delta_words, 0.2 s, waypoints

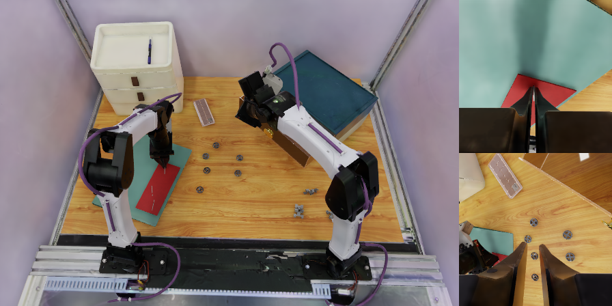R 34 747 573, -18 73 66, 86 44 -25, 17. L -242 932 505, -6 100 3, 99 6 9, 0. Camera 957, -1 86 51, 100 1 0

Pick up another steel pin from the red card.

R left 9 down 31 near 35 tipaway 1 ccw 9 tipleft 2 L left 3 down 3 tipleft 1 close 1
